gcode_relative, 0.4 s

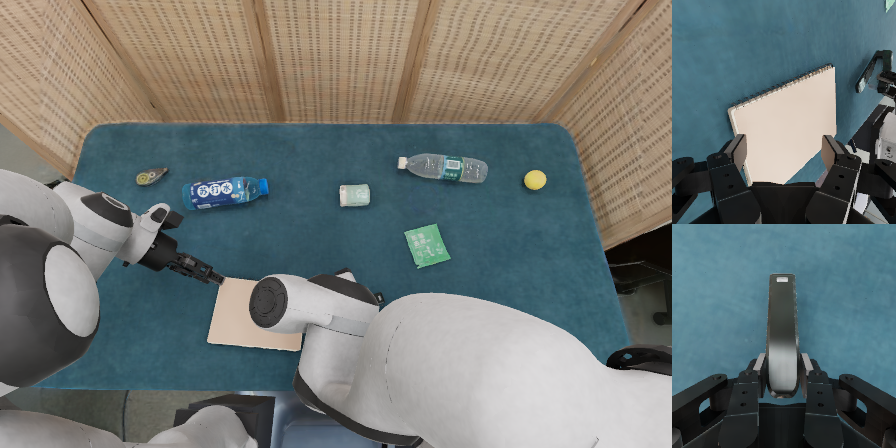R 278 -6 74, 13 -34 -93, -93 -37 1, 27. L 328 293 81, -23 -68 -70, -17 -68 71, 64. Camera 157 8 879, 37 2 -93, 6 -100 0

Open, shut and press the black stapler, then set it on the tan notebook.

T1 G91 G1 X36.7 Y-27.7 Z-9.4 A-0.2 B-0.1 C-12.0 S0.0
T2 G91 G1 X0.6 Y-50.9 Z-1.6 A-5.5 B-13.7 C-7.0 S64.4
